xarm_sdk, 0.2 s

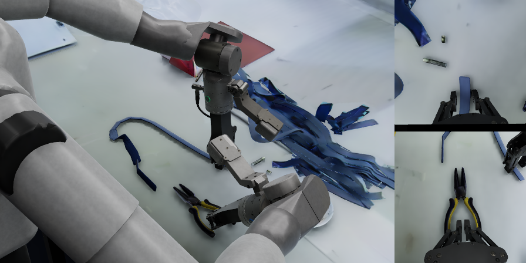R 382 -131 22, 4 70 -71, 100 -6 0, 5. L 513 -18 13, 3 -8 -100, -95 -31 -1, 29. Camera -169 -706 871, 51 58 -63, 75 -66 0
right.set_servo_cartesian([381.8, -131.4, 21.7, 179.8, -44.7, 86.6])
right.set_gripper_position(61)
left.set_servo_cartesian([513.4, -17.5, 13.0, -179.7, -4.8, -71.7])
left.set_gripper_position(341)

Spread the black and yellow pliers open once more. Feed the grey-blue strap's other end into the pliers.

right.set_servo_cartesian([381.9, -131.6, 22.3, 179.8, -44.6, 86.6])
right.set_gripper_position(387)
left.set_servo_cartesian([513.4, -17.6, 13.0, -179.7, -4.7, -71.9])
left.set_gripper_position(333)
